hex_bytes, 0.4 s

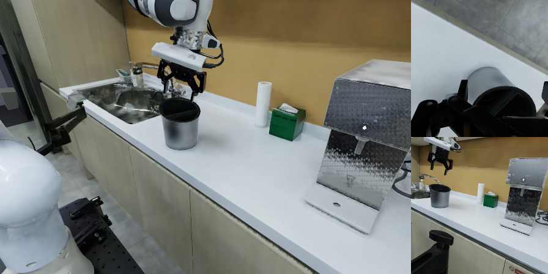R -85 246 710, -21 96 18, -93 -25 26, 88. Camera 520, 0 48 88, 100 0 0

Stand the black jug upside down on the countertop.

5317ED8DF7BC7246B6001
